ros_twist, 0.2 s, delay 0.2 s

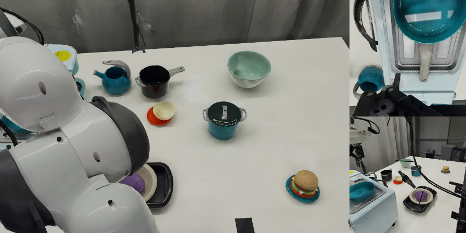R 681 361 290, 27 -3 -96, 8 100 0, 88. Camera -26 -22 938, 63 -5 -77, -8 -100 -1

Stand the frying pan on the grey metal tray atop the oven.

finished: true
